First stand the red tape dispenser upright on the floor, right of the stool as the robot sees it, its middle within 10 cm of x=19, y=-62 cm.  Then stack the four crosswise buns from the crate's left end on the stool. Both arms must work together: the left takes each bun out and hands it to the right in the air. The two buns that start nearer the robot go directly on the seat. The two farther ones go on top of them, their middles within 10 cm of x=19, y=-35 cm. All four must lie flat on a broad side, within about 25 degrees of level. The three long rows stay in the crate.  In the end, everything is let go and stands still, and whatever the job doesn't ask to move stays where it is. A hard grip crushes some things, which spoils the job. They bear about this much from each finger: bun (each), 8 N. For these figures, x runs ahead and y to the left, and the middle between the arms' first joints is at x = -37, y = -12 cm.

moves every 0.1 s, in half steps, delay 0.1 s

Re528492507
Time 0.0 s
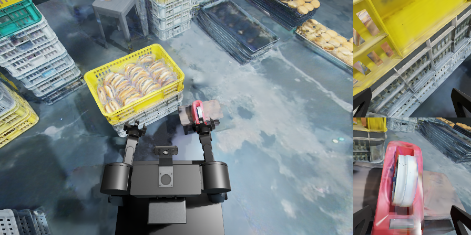C563 R543786394498532595596474511099e567785275 L429790389499537593594531489099e410785270

Re555482517
R493502498499494496500e572474524
R493500500e567472530
R491498502e563470535
R491498502e560468538
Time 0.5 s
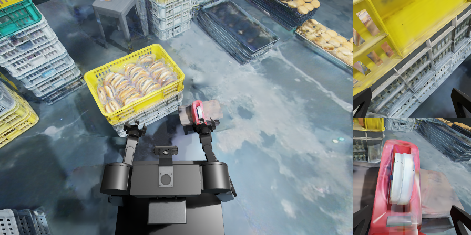C563 R545786393500531595596474509099e579780280 L429790389499537593594531489099e410785270

R493500500e566462543
R497502500e570456548
R498504497e568452552
R499506496e565448554
R504508495e562446557
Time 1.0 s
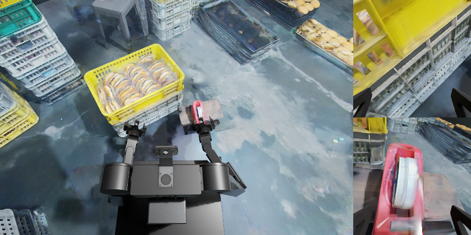C563 R543786394498531595596474511099e590773289 L429790389499537593594531489099e410785270

R508506497e558442562
R508504497e553440565
R506504495e547440567
R505504494e536450553
R508504494
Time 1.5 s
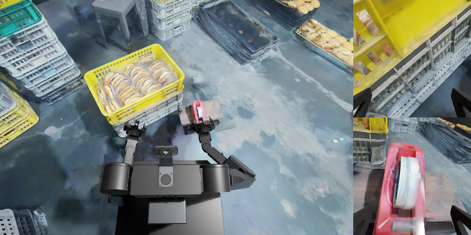C563 R542786394497531595596473512099e599765299 L429790389499537593594531489099e410785270

R512504496
R510504497
R509500498
R506498501
hold
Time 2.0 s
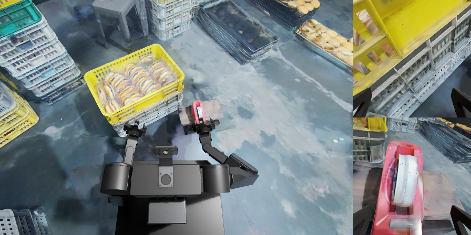C563 R544786394498532595596473511099e601761302 L429790389499537593594531489099e410785270

hold
hold
hold
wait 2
R498472484488504511500
R498442467475506521500
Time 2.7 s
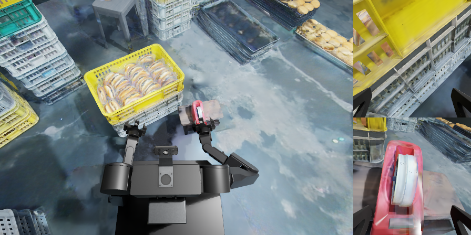C563 R544787393499535594596475511099e602760303 L429790389499537593594531489099e410785270

R490412473478502524500
R491410487480500520500
R490438507479494513500
R493464520480492507500
R505478526486496501500
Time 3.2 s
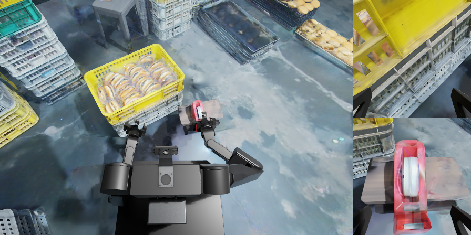C563 R541774389491560580598494516099e606753308 L429790389499537593594531489099e410785270

R505486524488496501500
R508496521488496501500
R513500525489498498500
R516500525489500498500
R513498525487500499500
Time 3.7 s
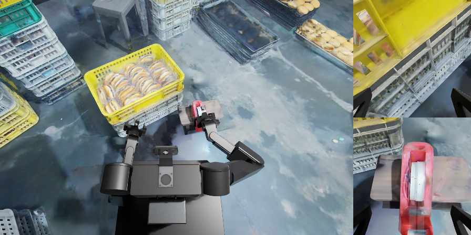C563 R539772391484567572597497524099e607749312 L429790389499537593594531489099e410785270

R514500519492502499500
R515500517
R512508509
R512508506
R512508506
